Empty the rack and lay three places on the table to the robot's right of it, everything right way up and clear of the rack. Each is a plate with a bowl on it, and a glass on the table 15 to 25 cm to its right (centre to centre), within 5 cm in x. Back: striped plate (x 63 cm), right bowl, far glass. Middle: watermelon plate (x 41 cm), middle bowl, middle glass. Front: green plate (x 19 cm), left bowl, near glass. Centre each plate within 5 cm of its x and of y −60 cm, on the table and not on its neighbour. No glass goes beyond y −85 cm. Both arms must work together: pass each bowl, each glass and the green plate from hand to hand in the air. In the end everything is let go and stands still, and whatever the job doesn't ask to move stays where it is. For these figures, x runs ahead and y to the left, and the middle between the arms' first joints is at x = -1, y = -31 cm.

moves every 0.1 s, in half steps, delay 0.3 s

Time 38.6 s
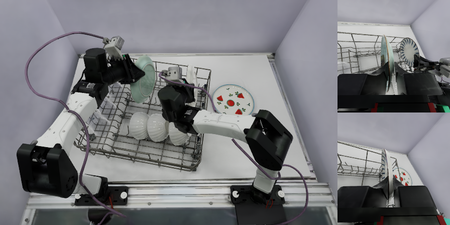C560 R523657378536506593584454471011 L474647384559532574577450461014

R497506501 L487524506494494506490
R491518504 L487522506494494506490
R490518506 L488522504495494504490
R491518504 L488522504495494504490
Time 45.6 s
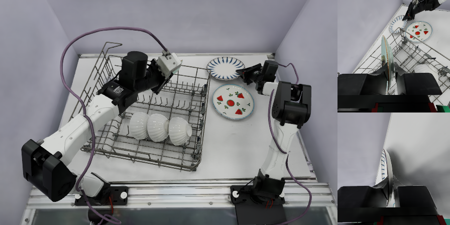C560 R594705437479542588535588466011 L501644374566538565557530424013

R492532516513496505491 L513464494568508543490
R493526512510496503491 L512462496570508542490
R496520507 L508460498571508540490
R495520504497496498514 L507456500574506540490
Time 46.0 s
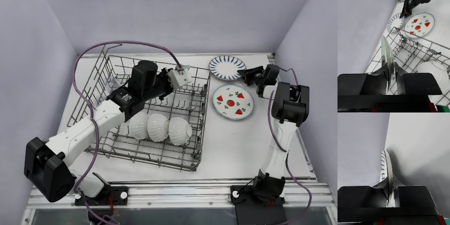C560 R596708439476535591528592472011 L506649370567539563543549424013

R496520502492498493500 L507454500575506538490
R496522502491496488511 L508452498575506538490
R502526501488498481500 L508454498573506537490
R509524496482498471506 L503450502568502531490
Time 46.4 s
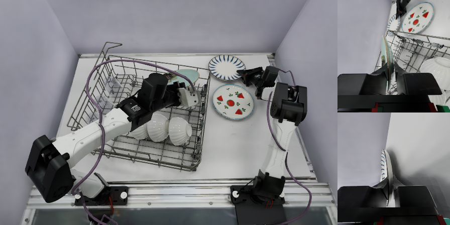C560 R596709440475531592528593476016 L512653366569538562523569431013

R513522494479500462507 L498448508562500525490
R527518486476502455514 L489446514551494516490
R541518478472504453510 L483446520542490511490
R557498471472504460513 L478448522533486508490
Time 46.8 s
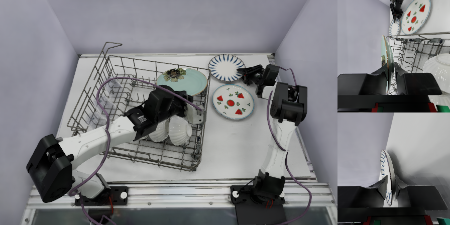C560 R596708441475533591534591477025 L518656362571536561505584446013

R567482466475504468507 L479450520529486506490
R558482469478502478505 L477454519527486505490
R540458464485500486500 L480454518526486504490
R510430464492494493500 L481458517523486504490
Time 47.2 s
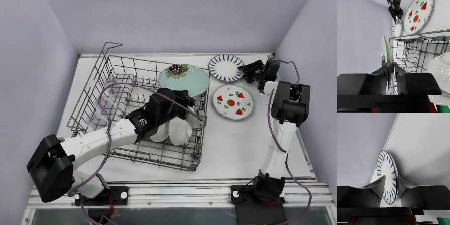C560 R599707440481542589549583472040 L518655362571533562500588453013

R489412463496490495500 L480464514519488504490
R464404455500486500500 L482472510512490503490
R449412449501484503500 L484478507509492501490
R432430438499482506500 L491486504503496499490
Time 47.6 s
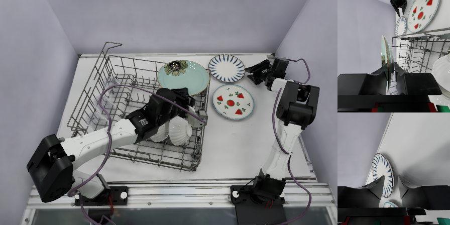C560 R606704436486550585552577463042 L518652363569530566500591459013

R436452450497482505500 L496496502
R429450451498482508500 L503504499
R427444447499480509500 L503508499
R423438438498480511500 L503508499
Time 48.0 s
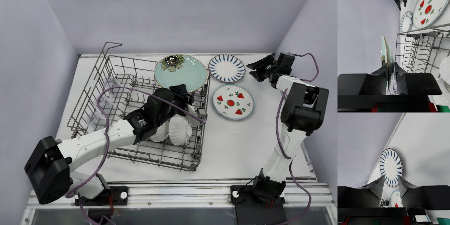C560 R603692429484549586553577466042 L516648364566526570501594465013

R435440449499484509500 L503506499
R434434451502484508500 L503506499
R430440446501484510500 L503506499
R424444436497482512500 L503506499
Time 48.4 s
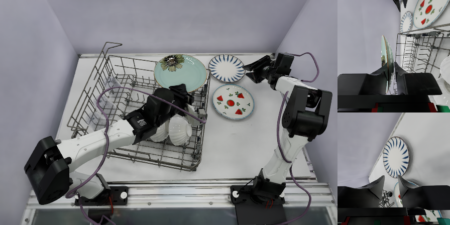C560 R595686423477549584553578468042 L516648364566526570501594465013

R434452447498484511500 L503506499
R434448447500484512505 L502506501
R433450441498484511505
R427450431497482512500
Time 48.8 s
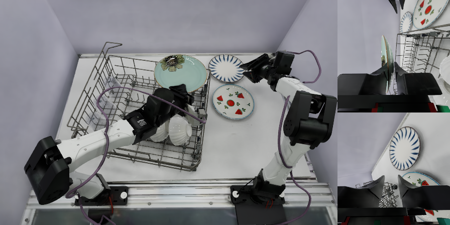C560 R587678417472547584553580472042 L516648364567526570501593464013

R434454442498484511500
R434452442498482511500
R434454439497484512500
R428456429495482513500
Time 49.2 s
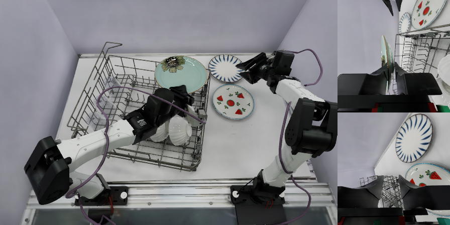C560 R580671410466545583552582476047 L516649364567527569500593463013

R436464439496484511500
R436458439498484511500
R436460436497484512500
R430462426495482513500
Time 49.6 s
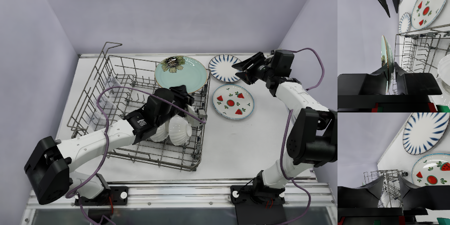C560 R572664403461543581550584480047 L516649364567527569500593463013

R439466438496484511500
R442460437498484511500
R441464435496484511500
R436464424495482513500
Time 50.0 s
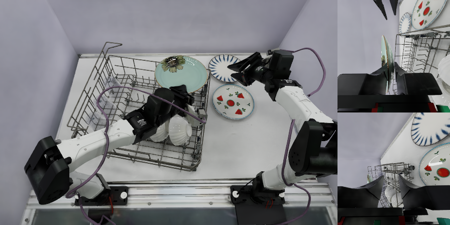C560 R564657396455540580548586484047 L516649364567527569500593463013

R444470434494484510500
R446470435496484511500
R448478439494484510500
R448484439494484510500
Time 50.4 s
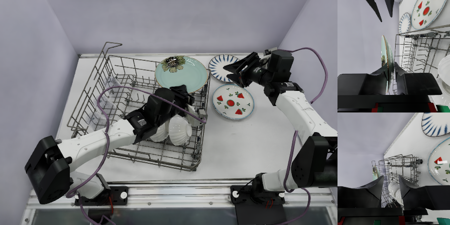C560 R557650388449537578546588488047 L516649364567527569500593463013

R452484441494484510500
R459486448495486509500
R471494462493488508500
R473500467492490505500
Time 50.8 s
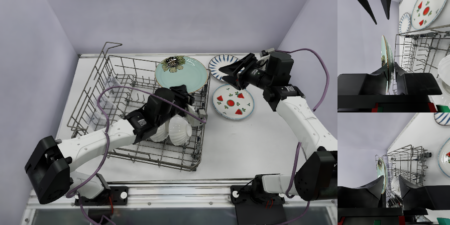C560 R550645381444534576543590492047 L516649364567527569500593463013

R473504472492490505500
R471506471492490505500
R472504469493490503500
R475502471493492503500
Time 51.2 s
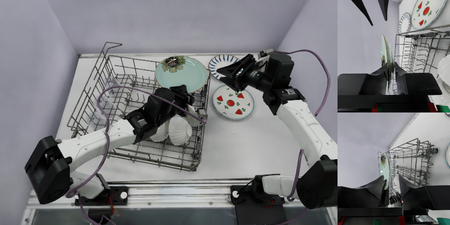C560 R547642377441532574541591494047 L516649364567527569500593463013

R475502471495492504500
R476502474493492503500
R483506478493492503500
R486504485495494501500
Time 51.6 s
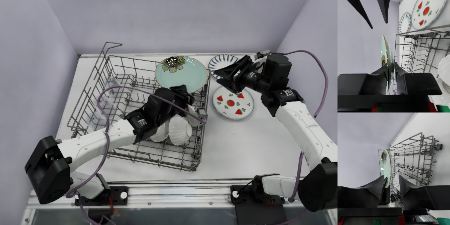C560 R544642375439532572540591494047 L516649364567527569500593463013

R489504487496496502500
R491504488496496502500
R491504488496496502500
R491504488497494501500
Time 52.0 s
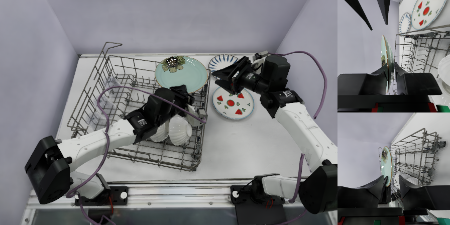C560 R543642373437532571539592494047 L516649364567527569500593463013

R493504489
R494502490
R495504492
R497504493
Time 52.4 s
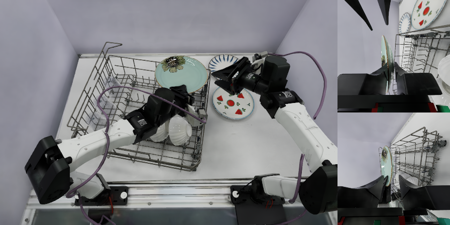C560 R542642373437532571539592494047 L516649364567527569500593463013

R498504496
hold
hold
hold
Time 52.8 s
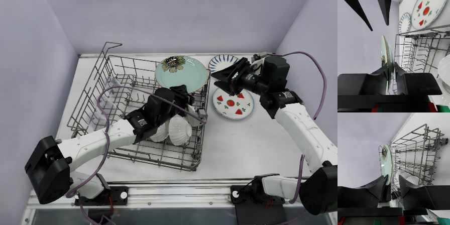C560 R542642372436532570539592493047 L516649364567527569500593463013

hold
R490504508498502499500
R477508514
R467516524497502501500
R461522537
R461524549496506500500
R461518554497508501500
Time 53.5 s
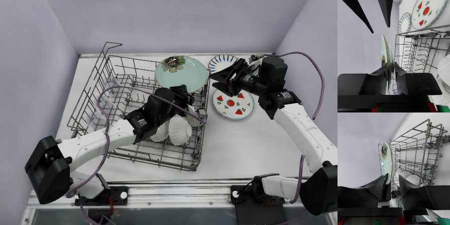C560 R539643370434533568539592494047 L516649364567527569500593463013

R464506553502508501494
R466492552508510502494
R480480546510510503500
R491474539511508504500
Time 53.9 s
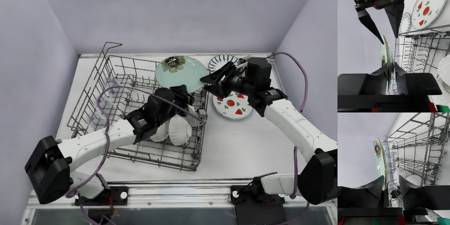C560 R532650373433539564540591487046 L516649364567527569500593463013

R498470534511508504460
R502470532511508502460
R503476530509508501473
R505488526507508500490 L500494500
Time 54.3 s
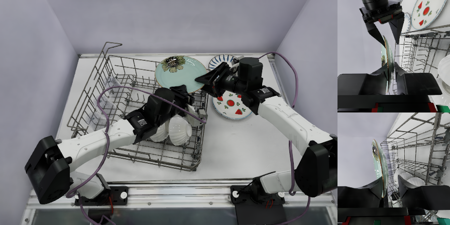C560 R528652375433539564540591487035 L516649364567528569500593463013

R506488525505506499490 L500494500
R507492523505506499490 L501496498
R508492519505506499490 L501496498501500498533
R508494514505506499490 L502498497499500497533
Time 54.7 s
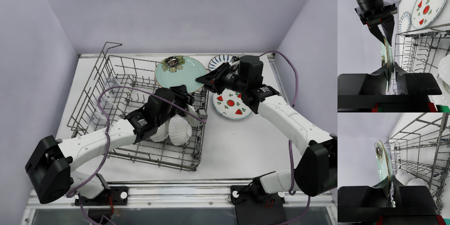C560 R527650376433537565538592488011 L516649364567528569499593463013

R509494512505506499490 L503500495498502499529
R502484501506500501490 L501520491493502503500
R498482496507496504490 L499522490494502506500
R496482495507496504490 L499522490494502506500
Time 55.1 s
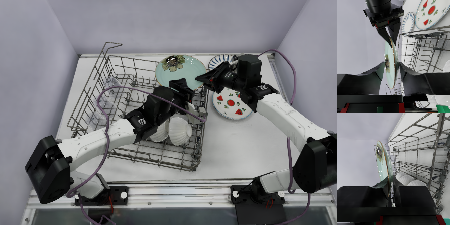C560 R528651379436538567540591486011 L516646366567523571503594467044

R496482495505496503490 L499522490494502506500
R514484499505500503490 L483518478494502506500
R532486505505504503490 L469514465494500506500
R553496520503510502490 L455512454494500506500
R566506530504516500490 L446518449493500508500
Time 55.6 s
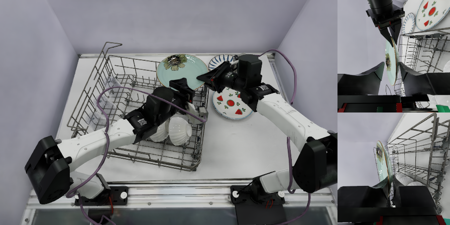C560 R529651380438538568541590486011 L516646365567523571503594467045

R566516535503516499490 L445538451489498514500
R541512522502510504490 L461572467482498522500
R543510514500506504490 L476602478470492524500
R551512505495504504490 L481616489459488522500
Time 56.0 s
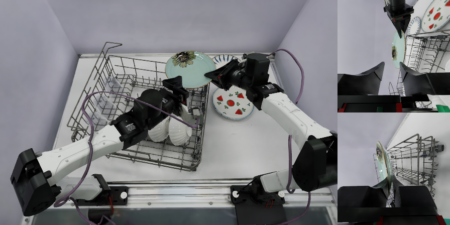C560 R539652384444539573541590484011 L511634358569513571510596473045

R563516503492504505490 L481622489453482521500
R553510469487496506490 L482612491450480517505
R532506431480486509490 L482600494451478512505
R510498397477476512490 L486586501453476509500
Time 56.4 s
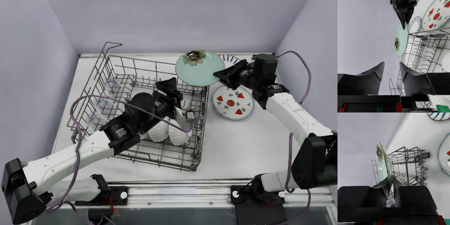C560 R549655388451540577542589480011 L507634354568515572511595469045

R490488401482474515490 L489580503460480509500
R484474395485472517490 L492588502459480510500
R485476393487470518490 L493594500456478511500
R492486381483470518490 L493590500454476510500
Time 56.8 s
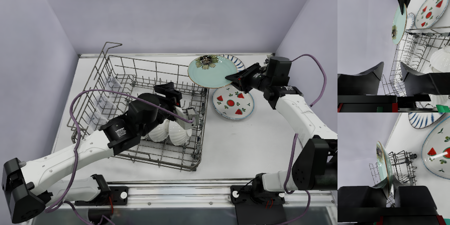C560 R560658384454547576542586472011 L506637353563524574517589457050

R489494398483474518490 L493584500461480511500
R491500394484474519490 L489586498461480511509
R493504391486474520490 L488588497458478512509
R501510377485474521490 L490588497456476511506
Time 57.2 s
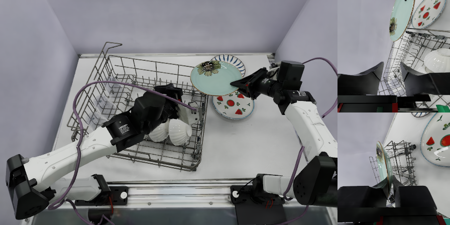C560 R563654373449548571542587472011 L506640354559530575523582449050

R496506397486476520490 L490584497462480512500
R497510400489476522490 L488588493461480511505
R499520404491476523490 L486588492459478510505
R508532393489476526490 L488584493457476509500
